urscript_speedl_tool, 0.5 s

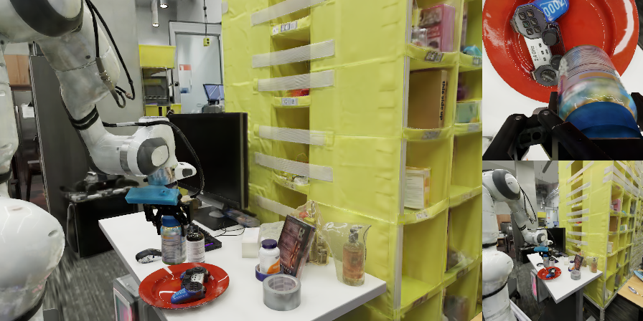R -211 335 899, 4 98 18, -97 -1 25, 72. Camera 503, -1 14 99, 100 4 0

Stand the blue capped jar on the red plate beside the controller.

speedl(in_tool([0.020, 0.011, 0.038, 0.00, 0.01, 0.00]), a=5)
rq_move(159)
